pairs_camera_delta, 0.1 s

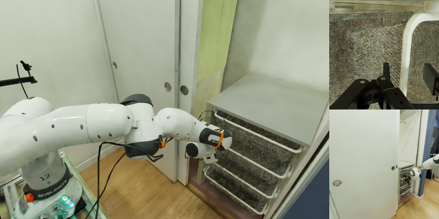R 337 212 1064, 62 7 78, 33 -92 -19, 47. Camera 511, -2 -83 -56

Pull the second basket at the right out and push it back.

position x=+7 y=+3 z=+6 rotation rx=+0.2 ry=+0.1 rz=+0.0 grip=-1
